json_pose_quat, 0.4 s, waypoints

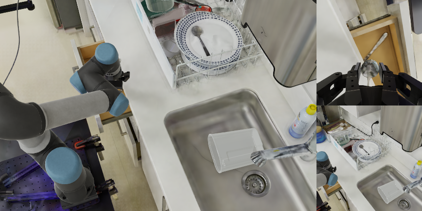R 275 323 66, 8 23 -97, -94 35 1, 33. Camera 132 -587 1419, 17 47 -86, 94 -34 0
{"arm": {"position": [0.275, 0.323, 0.066], "rotation": [0.098, -0.567, 0.814, 0.072], "gripper": 0.033}}

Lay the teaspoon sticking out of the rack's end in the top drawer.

{"arm": {"position": [0.232, 0.437, 0.052], "rotation": [0.095, -0.550, 0.827, 0.065], "gripper": 0.000}}
